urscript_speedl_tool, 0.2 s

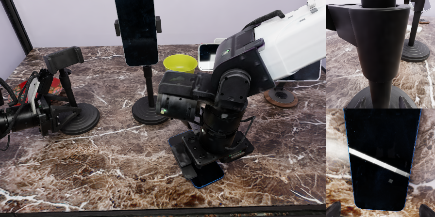R 85 398 273, -2 99 10, 92 -2 39, 94. L -239 385 446, 79 22 58, 59 0 -81, 42. Camera 435, -1 66 75, 100 1 0

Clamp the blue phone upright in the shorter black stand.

speedl(in_tool([-0.006, -0.006, 0.035, 0.01, 0.01, -0.02]), a=5) # right
rq_move(1) # right
speedl(in_tool([-0.009, -0.004, 0.000, 0.03, -0.04, -0.01]), a=5) # left
rq_move(141) # left
